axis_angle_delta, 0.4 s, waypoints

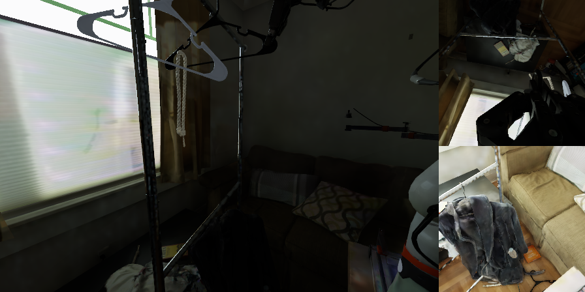R 419 45 1029, 38 9 -92, -23 97 0, 6. Camera 198 589 824, 59 -79 -19, -80 -60 0

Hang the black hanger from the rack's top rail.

position: 1.9 0.1 -1.5; rotation: -0.07 -1.00 0.05 1.2; gripper: 0.0
